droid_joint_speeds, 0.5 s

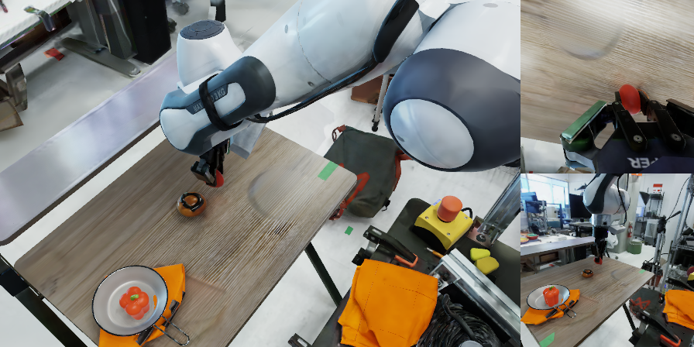R joints 6 45 -10 -94 13 138 -29, 686 -27 93, 1 3 -100, -32 95 2, 32. Camera 233 384 830, 40 -50 -77, -78 -63 0

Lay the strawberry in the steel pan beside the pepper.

[0.17, 0.00, -0.02, 0.00, 0.01, 0.00, 0.34, 1.00]
